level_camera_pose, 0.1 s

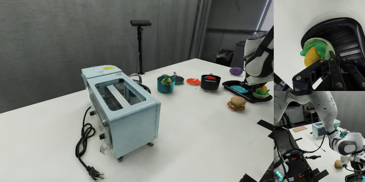R 667 415 677, 40 91 12, -90 37 22, 5. Camera 458, -1 50 86, 100 2 0
R667604419540591512410537522005

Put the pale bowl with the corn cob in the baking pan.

R667604419540591512410537522018
